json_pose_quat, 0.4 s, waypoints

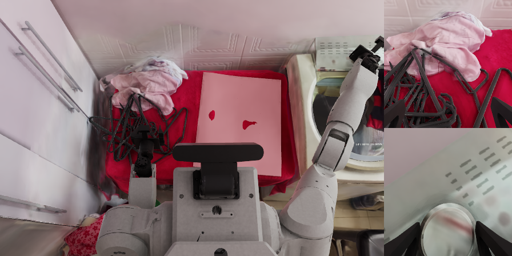R 788 -726 166, 71 -39 -58, -58 -80 -16, 58. L 440 246 133, 92 0 -39, 0 -100 0, 89. Camera -14 39 1339, 35 2 -94, 0 -100 -2
{"right": {"position": [0.788, -0.726, 0.166], "rotation": [0.069, 0.834, -0.308, 0.452], "gripper": 0.058}, "left": {"position": [0.440, 0.246, 0.133], "rotation": [0.002, 0.833, 0.001, 0.553], "gripper": 0.089}}

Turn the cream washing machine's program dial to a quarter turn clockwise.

{"right": {"position": [0.789, -0.721, 0.165], "rotation": [0.085, 0.784, -0.441, 0.429], "gripper": 0.053}}
